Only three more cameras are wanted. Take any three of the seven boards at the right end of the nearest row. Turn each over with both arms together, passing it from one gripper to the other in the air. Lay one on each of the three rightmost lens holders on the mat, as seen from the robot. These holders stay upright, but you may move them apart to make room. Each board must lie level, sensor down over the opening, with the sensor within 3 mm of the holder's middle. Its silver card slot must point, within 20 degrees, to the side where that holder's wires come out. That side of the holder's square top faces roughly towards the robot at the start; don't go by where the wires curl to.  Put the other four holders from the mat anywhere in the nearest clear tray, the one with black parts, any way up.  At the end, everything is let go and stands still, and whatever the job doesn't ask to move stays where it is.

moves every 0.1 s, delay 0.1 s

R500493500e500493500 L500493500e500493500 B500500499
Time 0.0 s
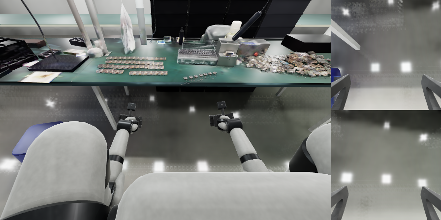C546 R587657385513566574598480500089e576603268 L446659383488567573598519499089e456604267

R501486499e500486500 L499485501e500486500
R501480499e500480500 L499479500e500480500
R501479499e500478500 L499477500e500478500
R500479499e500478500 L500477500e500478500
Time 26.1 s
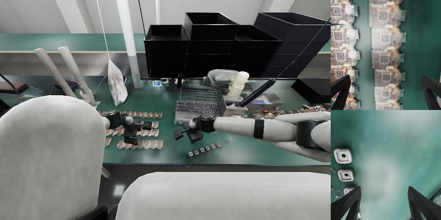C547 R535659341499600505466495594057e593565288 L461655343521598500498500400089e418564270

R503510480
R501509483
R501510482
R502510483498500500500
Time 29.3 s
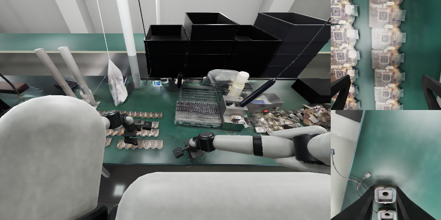C547 R536673325501600499466501594024e593571284 L461655343521598500498500400089e418564270

R498488507501500500486
R500478512502501500492
R504469527504503500492
R511468538504504499492
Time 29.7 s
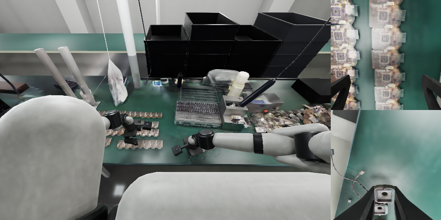C547 R533668328499600501465498594022e593570285 L461655343521598500498500400089e418564270

R514473541505505499490
R511479538505505499490
R509486529503504499490
R508491529502504500490
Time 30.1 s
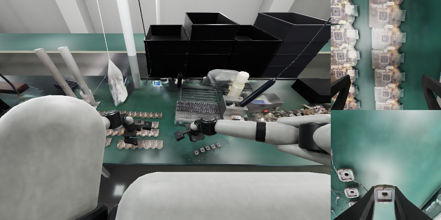C547 R538659344501600509471491595022e594565287 L461655343521598500498500400089e418564270

R504492534504503501490
R505494535504504500490
R505497534504504500490
R504497537505503500490
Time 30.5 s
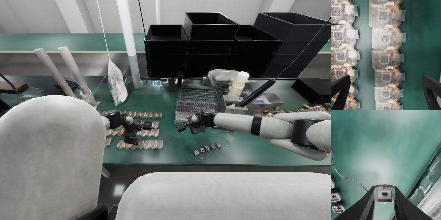C547 R541657356501599513476487596022e591565290 L461655343521598500498500400089e418564270

R505497535506503500490
R504499533505503500490
R503498534505503501490
R503499531504503501490
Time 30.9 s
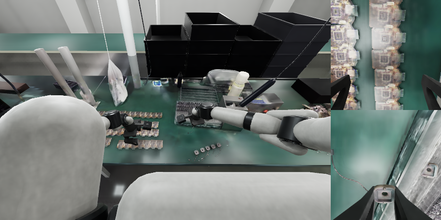C547 R543656371502598521481480596022e585567293 L461655343521598500498500400089e418564270

R501500519503502500490
R500503514
R500505513501501500490
R502505514
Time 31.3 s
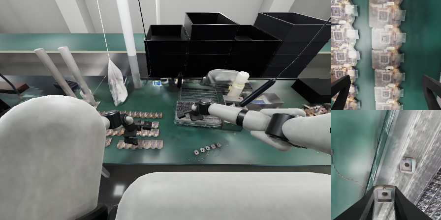C547 R544657379503597524483476596022e580568296 L461655343521598500498500400089e418564270

R500504511501501501490
R500503508
R500503507
R501503506501501500490
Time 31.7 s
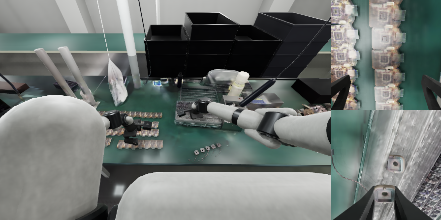C547 R545658384503597526484475596022e576569298 L461655343521598500498500400089e418564270

R500503506
R500503506
R501502505
R500500502
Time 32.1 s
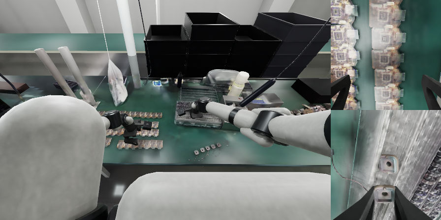C547 R546660386503596526485474595022e573569299 L461655343521598500498500400089e418564270

hold
hold
hold
R500499500501500500537
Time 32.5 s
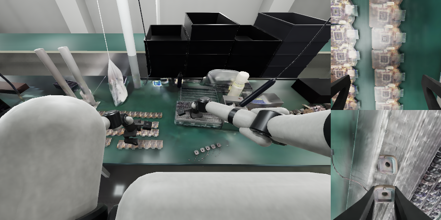C547 R546660387503596526485474595022e572569299 L461655343521598500498500400089e418564270

R500498500501500500537
R500491488499499500527
R500484477497499500507
R505490467494497499500
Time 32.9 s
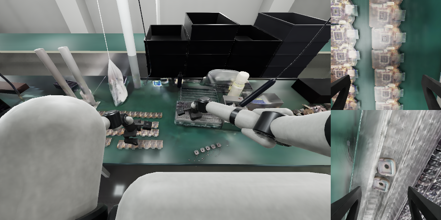C547 R543658384501596527484474595056e575569298 L461655343521598500498500400089e418564270

R509494466494496498500
R508498463493496499500
R505499462493496499500
R505498463493496499500
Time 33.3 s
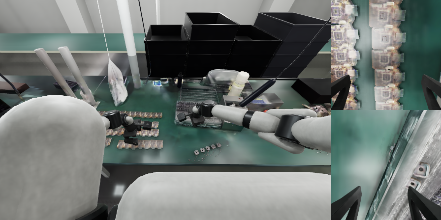C547 R543656370500598519477482595056e586566293 L461655343521598500498500400089e418564270

R504498462493495499500
R504499463493495499500
R504501462493496499500
R504501462493496499500
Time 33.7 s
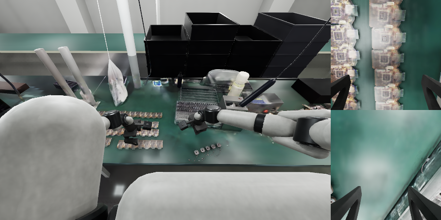C547 R543657355499599510469490594056e593564289 L461655343521598500498500400089e418564270

R503507463494497499500
R503512466496498499500
R502514468497499499500
R501511476
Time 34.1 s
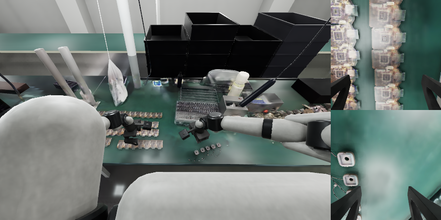C547 R543660342499600504464496593056e597562286 L461655343521598500498500400089e418564270

R502509482
R502508486500500500500
R502509485
R502509484
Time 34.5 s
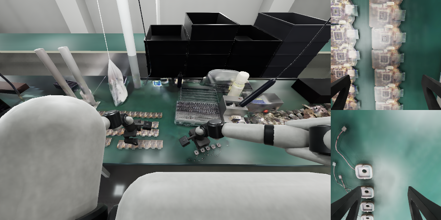C547 R543664335499600502463498593056e598564284 L461655343521598500498500400089e418564270

R501506488
R501504491499500499500
R502504492
R502504492
